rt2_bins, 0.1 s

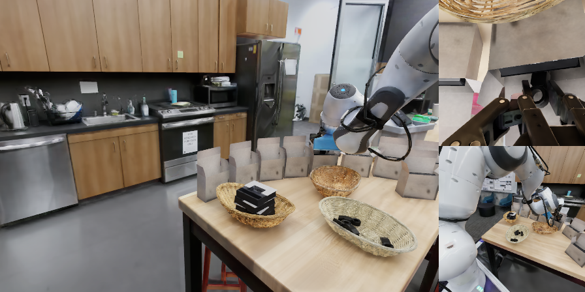R 701 -321 110, 45 -49 -75, 72 70 -2, 25. Camera 77 516 423, 84 -45 -31, -47 -88 1

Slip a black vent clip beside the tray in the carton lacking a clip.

0 127 128 126 129 128 128 254
